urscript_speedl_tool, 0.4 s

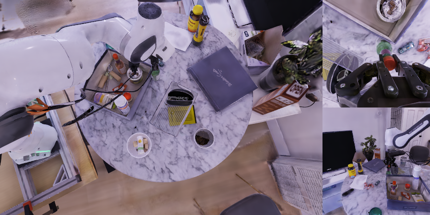R -27 755 385, 1 100 1, -9 -1 100, 25. Camera 942, 0 98 22, 100 0 0

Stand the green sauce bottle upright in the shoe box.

speedl(in_tool([-0.001, 0.001, 0.000, 0.00, 0.00, 0.00]), a=5)
rq_move(254)
